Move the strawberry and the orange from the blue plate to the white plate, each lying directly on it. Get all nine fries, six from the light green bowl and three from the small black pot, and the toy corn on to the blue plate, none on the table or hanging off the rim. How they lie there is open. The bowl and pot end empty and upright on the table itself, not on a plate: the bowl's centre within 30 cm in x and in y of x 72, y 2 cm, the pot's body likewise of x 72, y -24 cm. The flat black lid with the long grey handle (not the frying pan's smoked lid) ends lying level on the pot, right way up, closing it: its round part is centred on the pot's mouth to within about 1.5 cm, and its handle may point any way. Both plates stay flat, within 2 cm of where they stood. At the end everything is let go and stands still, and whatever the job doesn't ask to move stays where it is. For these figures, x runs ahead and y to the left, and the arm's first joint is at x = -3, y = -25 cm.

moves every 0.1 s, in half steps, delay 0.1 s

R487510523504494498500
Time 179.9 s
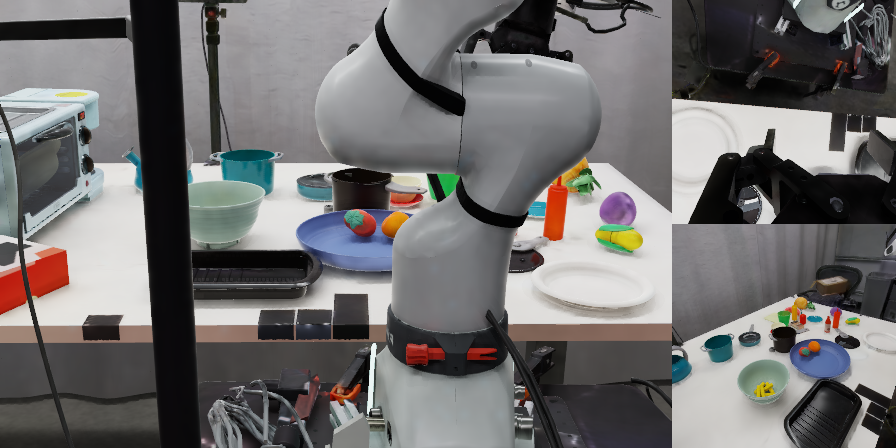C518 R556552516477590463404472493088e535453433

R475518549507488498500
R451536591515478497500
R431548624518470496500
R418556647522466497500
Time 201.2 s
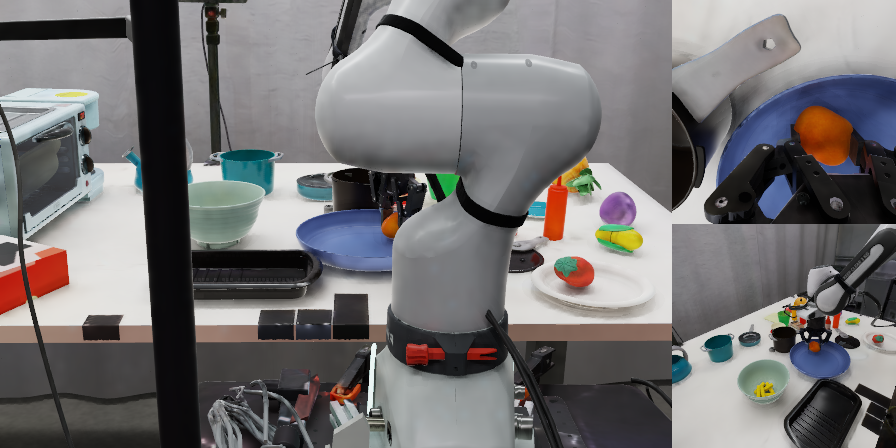C518 R528615591500600499550500414046e531478497

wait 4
R501472496
R504446495
R540424468500508500490
R578412439500516500490
R616422408497522500490
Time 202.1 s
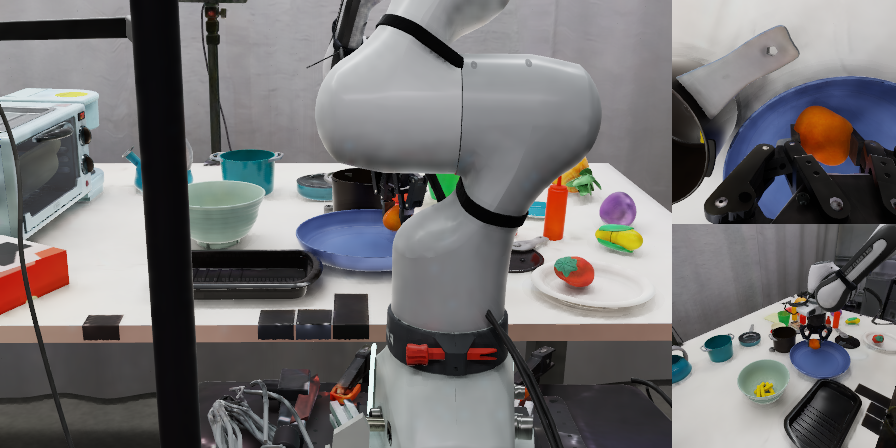C518 R530610591501600501549501413046e532476494

R635438387496526502490
R639452378496528505490
R633462376498528506490
R628464379499526507490
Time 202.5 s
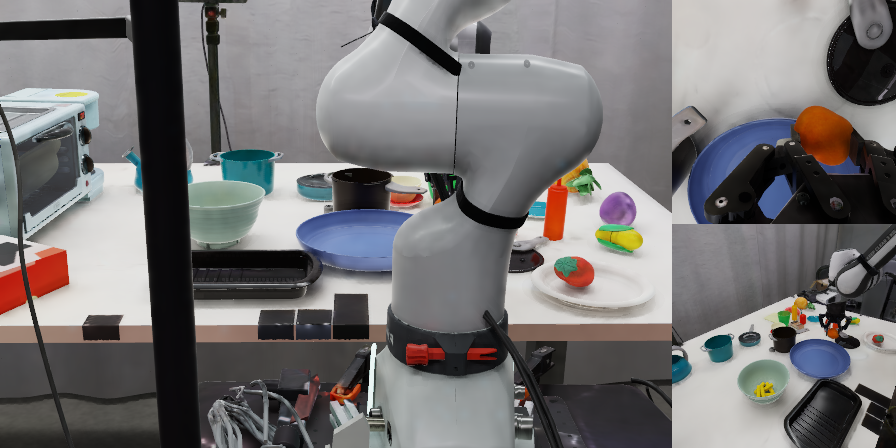C518 R551602578503600500536499407046e536468484

R625464387502524507490
R625464392503524505490
R624464397505524507490
R626464398506524505490
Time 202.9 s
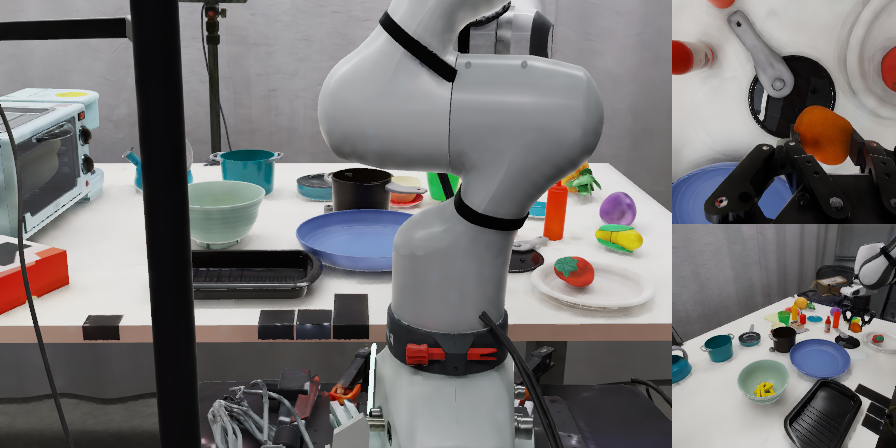C518 R573599561502600497522497403046e540462474

R626464401506524505490
R624476404506522505490
R621488407506522505490
R596532426506518505490
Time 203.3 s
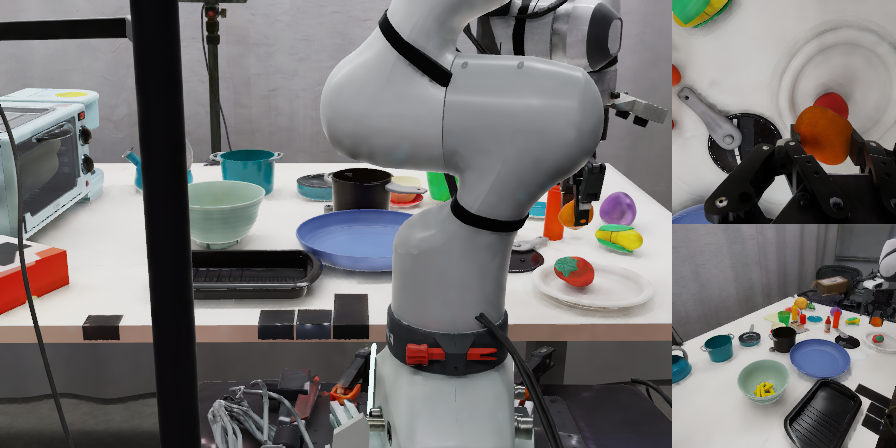C518 R594595545502600497508497400046e544460467

R573572446506514505490
R539594472505506504490
R518604494
R507590508
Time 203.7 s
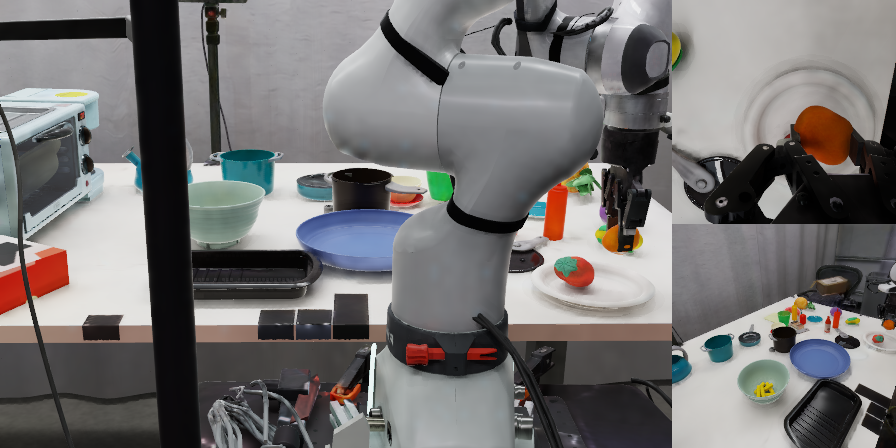C518 R605603535501600498499498400046e548461468

R503570515
R505546517505498504490
R508528519505498504490
R510514520505498504490
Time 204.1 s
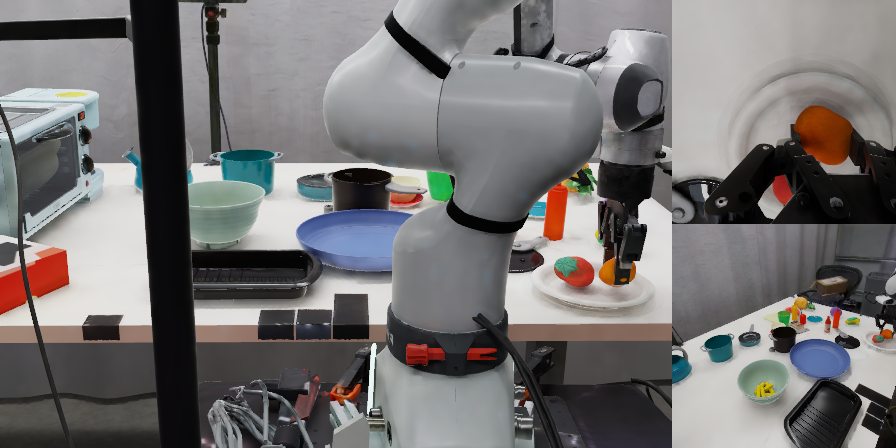C518 R605614534501600497499497400046e551465474

R512506520506498502490
R511502521506496502490
R511502519505496504490
R509502517505496504490
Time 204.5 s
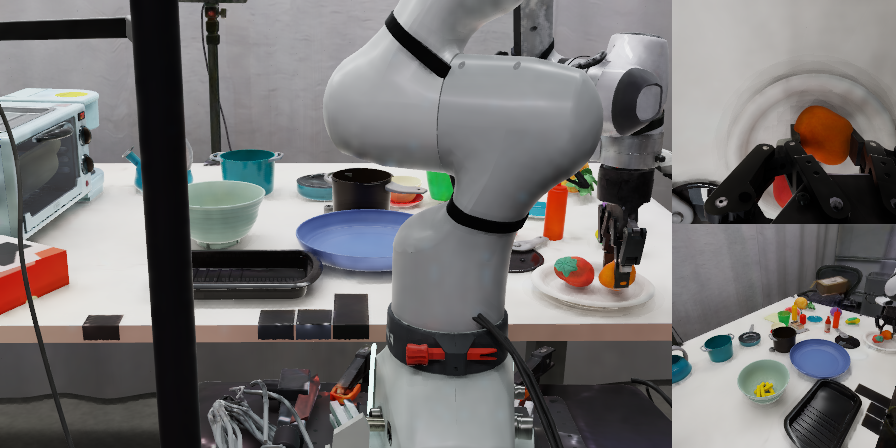C518 R605615534501600498499498400046e551466475

R509502517505498504490
R509502515
R505504509
R503504505
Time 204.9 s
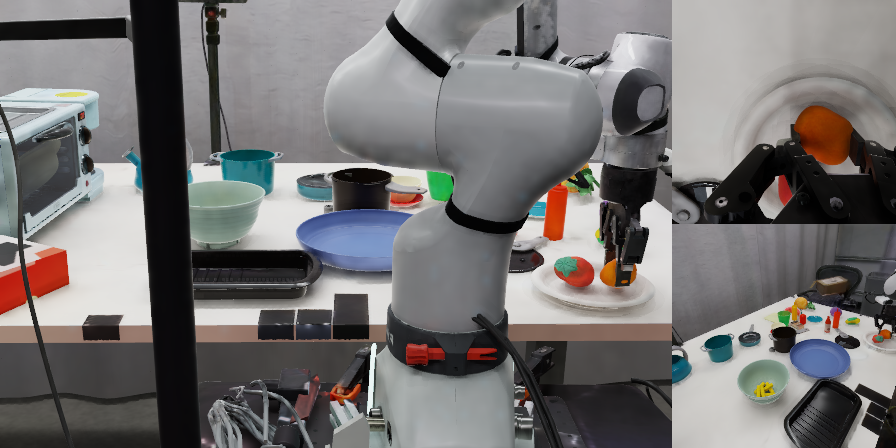C518 R606615536500600500500500400046e552466475

hold
hold
hold
R497498498
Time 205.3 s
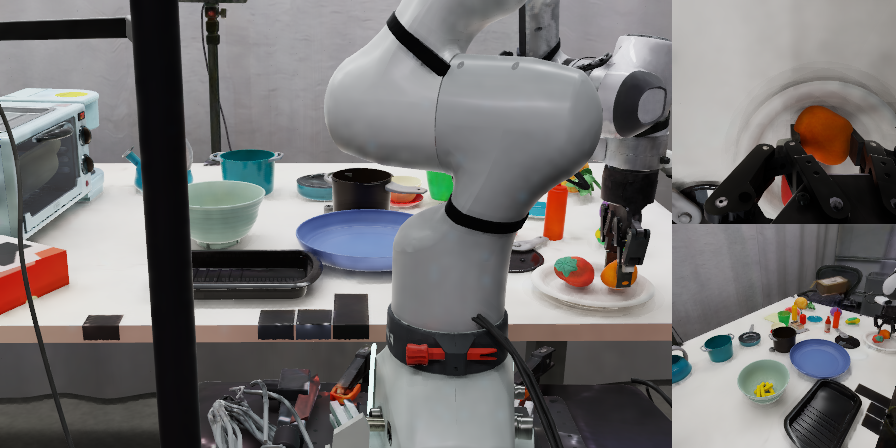C518 R606615537500600500500500400046e553467476

R497498498
R497498498
R497498498
R497498498
R497498498
R497498498
R497498498500500500524
R497498498500500500524
R497498498500500500524
R497498498500500500518
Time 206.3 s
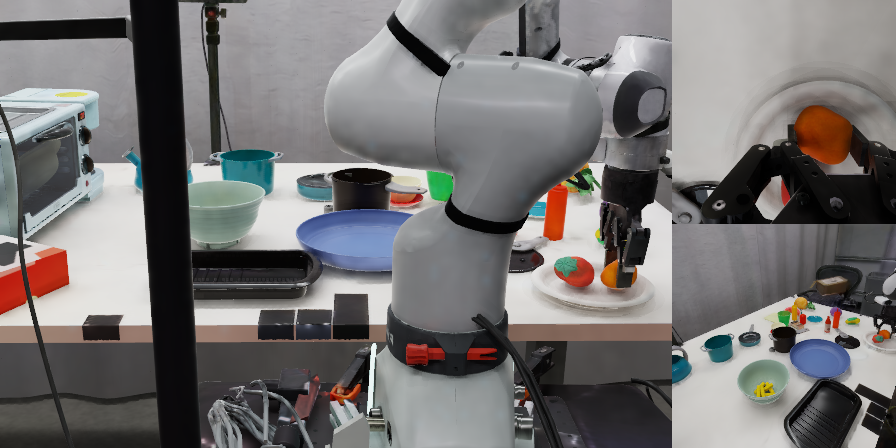C518 R606615537500600500500500400056e553467476

R497498498500500500510
R497498498
R497498498
R497498498
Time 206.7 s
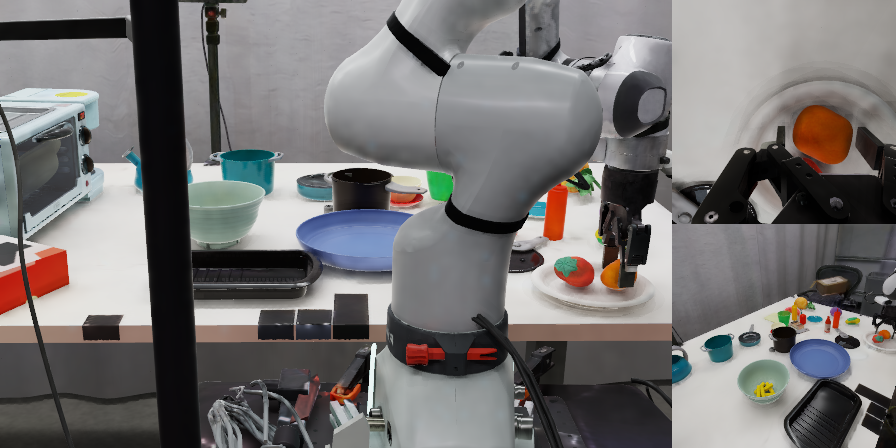C518 R606615536500600500500500400070e553467476

R498496499
R498496499
R498496499
hold
R497472500
R499448502
R477410520499498504500
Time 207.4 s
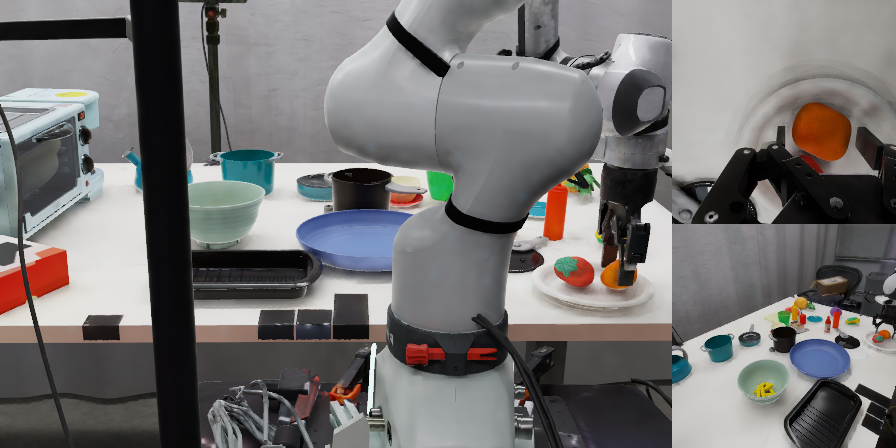C518 R606614537500600500501500400070e552466475

R457382535498498509500
R424394565498496516469
R401418587498496522469
R384450605497496526472
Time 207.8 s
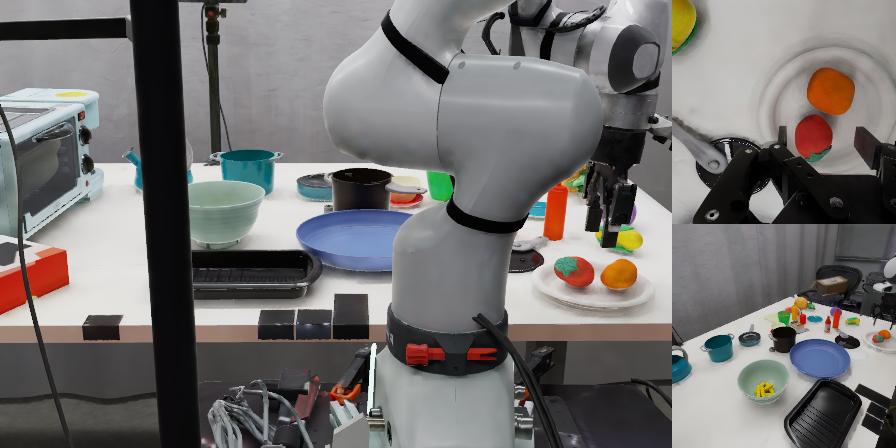C518 R598600542493600501503501400063e547461469

R379476616496496528481
R381488620496498528490
R385494623495498529500
R390498627495498529500
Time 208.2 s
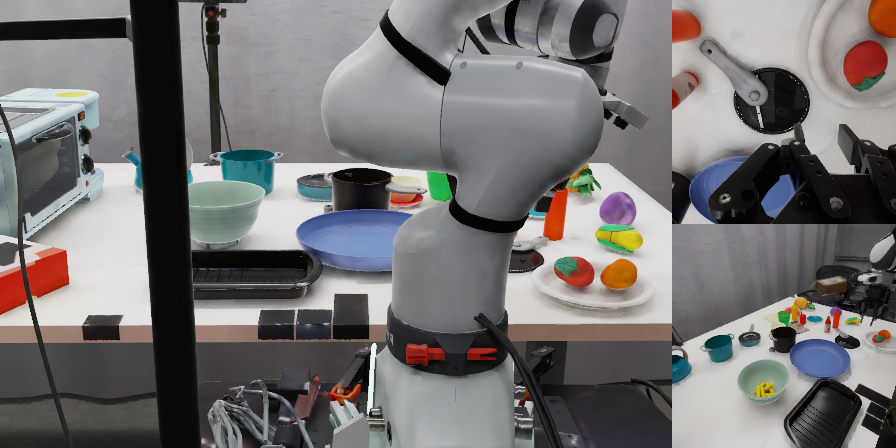C518 R576592557479598501507502400039e543461470

R390498630495498529500
R391500633495498529500
R389500634495498529500
R389500634494498531500
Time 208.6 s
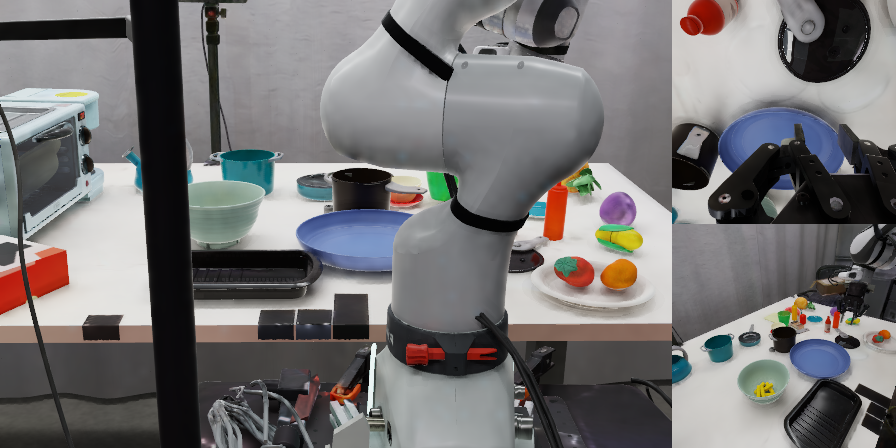C518 R557588573465594500510503401039e543465477

R388502636495496532500
R388502636495496532500
R388504639495498532500
R391504636495498529500
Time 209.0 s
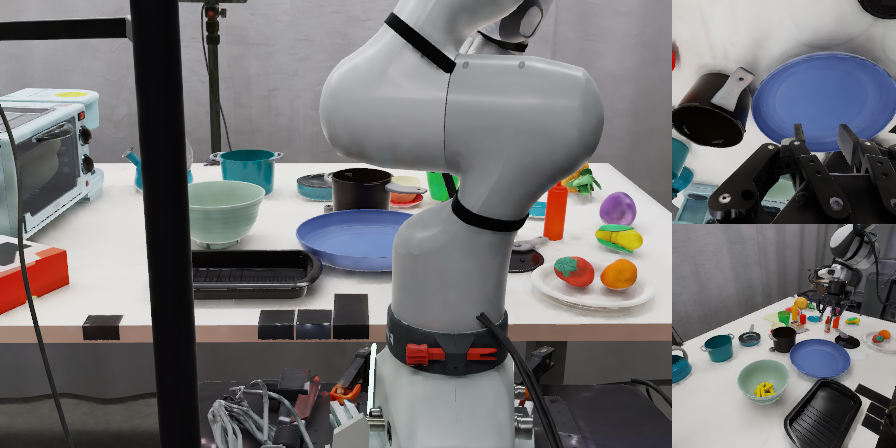C518 R537584589451587498514505401039e543471487

R394506635495498529500
R419510612494500523500
R443516592494500518500
R478522564494502511500
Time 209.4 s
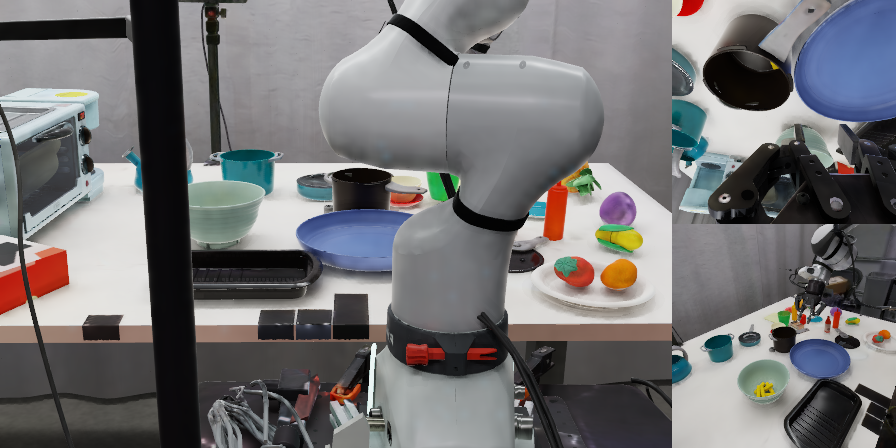C518 R521581603441581496516507402039e543480496

R498522544495504506500
R509522530495504503500
R511520521495506503500
R511520519495506503500
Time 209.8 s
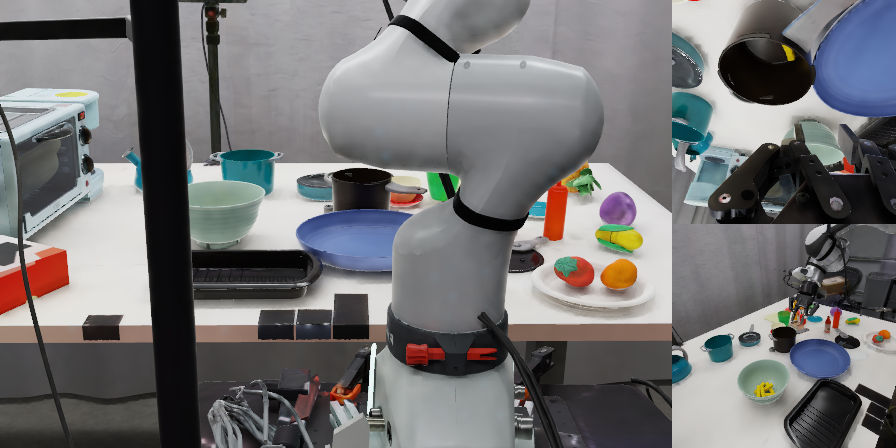C518 R516581609438578495517507402039e544485501

R512520517495506503500
R512520514496504502500
R509514512
R504508508
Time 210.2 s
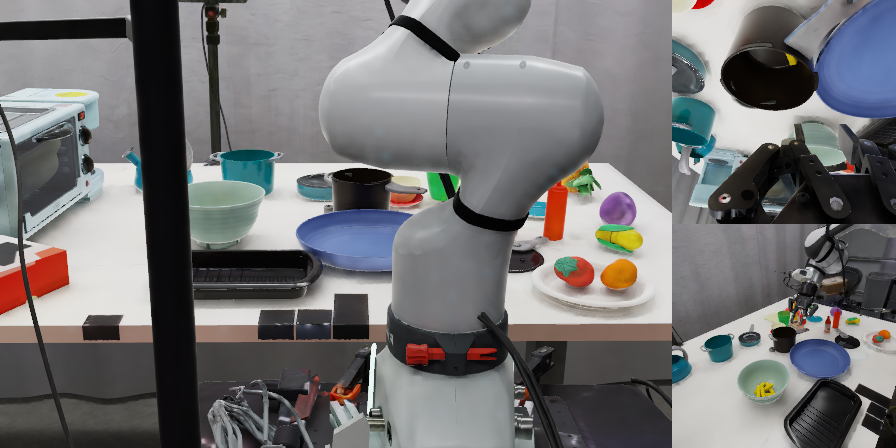C518 R517583610437578495515505401039e545487503

R502500504
R499496502
R498494499
R498496496
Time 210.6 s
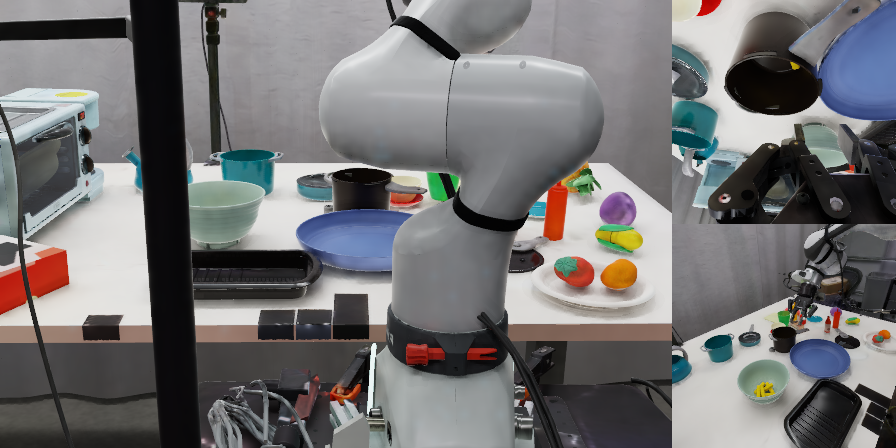C518 R518584611437577495514505401039e545489504

R499498494
R498500493
R498500493
R499500494
R499500494
R499500494
R502500494
R502500494
R497526495
R490552497
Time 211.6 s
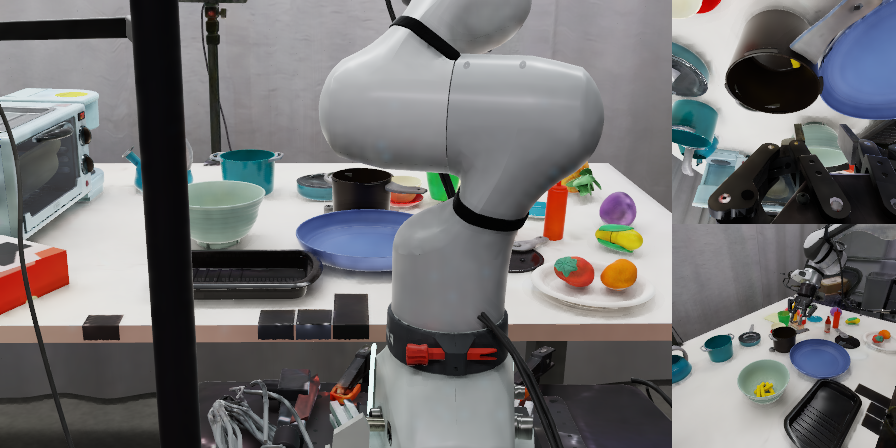C518 R517584611437577494515505401039e545489504

R483582499
R479604507
R479600511
R482588514
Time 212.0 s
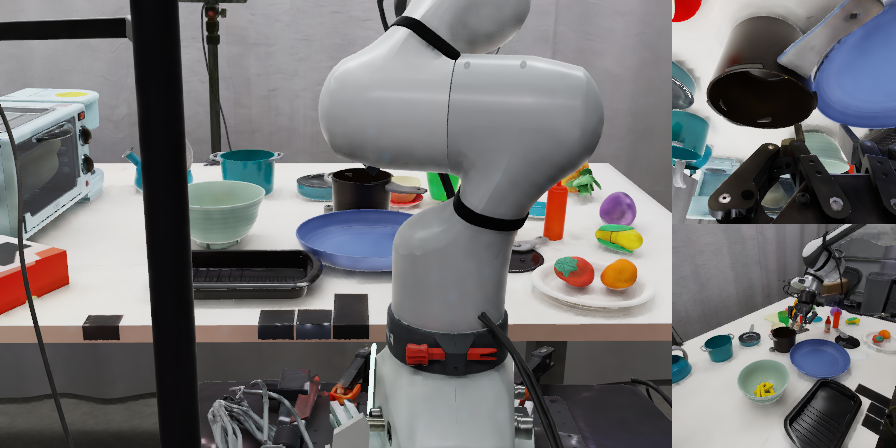C518 R515593609437577493514502401039e544491505

R489562517507500501500
R494542518507500501500
R498524519507500501500
R500514520507500501500
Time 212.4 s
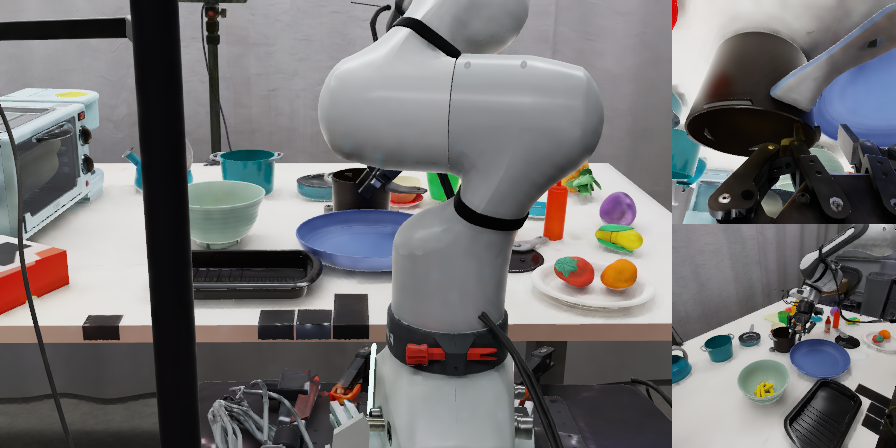C518 R513601608438578492514501401039e544495507

R500512520509500502500
R500512520509500502500
R500512520509500502500
R498512519507500501500
R498510516
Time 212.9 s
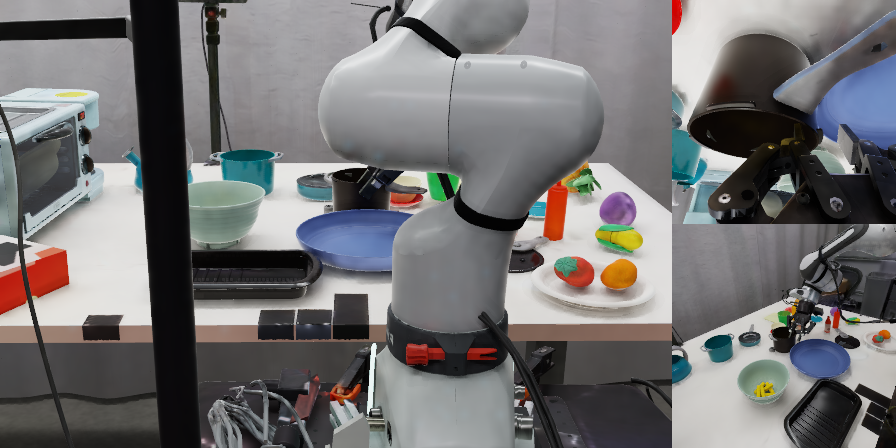C518 R513602609438578493514503401039e544495508

R499508512
R498504509
R499502507
R499498507
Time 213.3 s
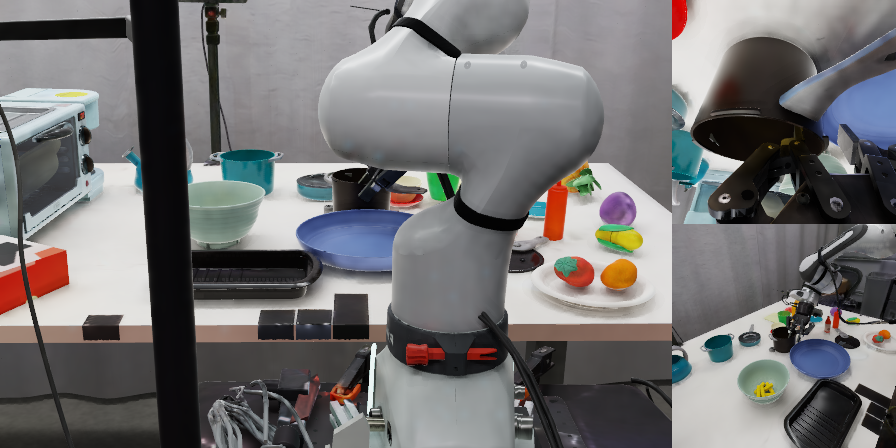C518 R513603610438578495514505401039e544496508

R501498506
R500498503
hold
hold
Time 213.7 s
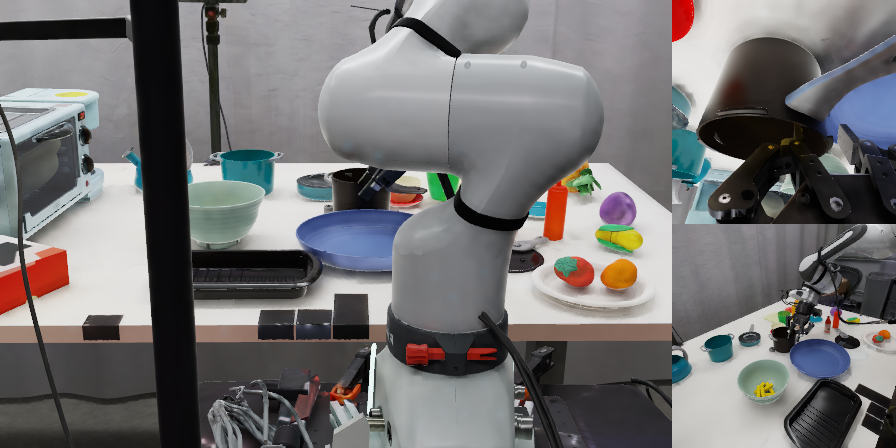C518 R513603611437578495514505401039e544496508

hold
hold
R500498497499498502460
R500498497499498502460
R500498497499498502463
